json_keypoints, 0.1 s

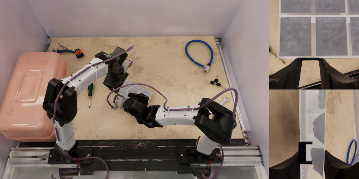R 268 -23 91, 80 22 -56, 60 -30 74, 36. L 313 104 111, 18 -9 -98, -48 -88 -1, 32. Camera -164 8 965, 48 -1 -87, -1 -100 0
{"right": {"points": [172.0, -49.7, 157.9, 251.1, -14.6, 70.3, 284.6, -31.3, 111.6]}, "left": {"points": [291.0, 115.3, 228.7, 300.6, 81.2, 111.2, 325.5, 126.7, 111.5]}}

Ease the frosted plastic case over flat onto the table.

{"right": {"points": [171.3, -51.0, 156.4, 260.8, -21.0, 81.6, 272.9, -26.9, 96.3]}, "left": {"points": [286.6, 118.4, 237.8, 291.4, 74.1, 120.1, 326.1, 141.3, 120.6]}}
